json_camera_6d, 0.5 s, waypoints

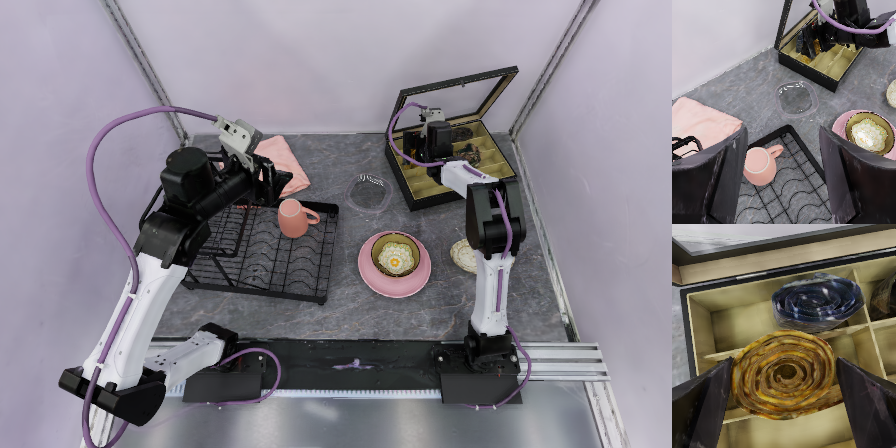R 263 -224 1143, -4 -49 87, 100 -8 0, 84. L -118 -110 717, 61 -58 54, 79 53 -33, 56. Camera 969, -2 -50 -87
{"right": {"position": [0.263, -0.224, 1.143], "rotation": [-0.070, -0.868, -0.492, 0.997, -0.080, -0.002], "gripper": 0.084}, "left": {"position": [-0.118, -0.110, 0.717], "rotation": [0.092, -0.621, -0.779, 0.786, 0.525, -0.326], "gripper": 0.056}}

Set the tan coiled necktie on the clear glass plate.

{"right": {"position": [0.263, -0.216, 1.160], "rotation": [-0.049, -0.869, -0.493, 0.998, -0.059, 0.003], "gripper": 0.084}, "left": {"position": [-0.118, -0.110, 0.717], "rotation": [0.092, -0.621, -0.778, 0.786, 0.525, -0.326], "gripper": 0.057}}
